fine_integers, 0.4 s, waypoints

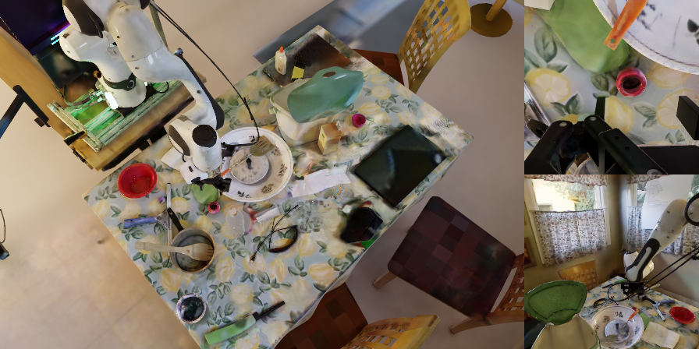R 561 -83 136, -2 -7 -100, 88 47 -5, 69. Camera 1058 -374 1369, -29 33 -90, 75 66 0
56115,-8284,13551,16101,26705,-1058,6860

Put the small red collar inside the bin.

56175,-10886,11190,18001,25793,101,6849
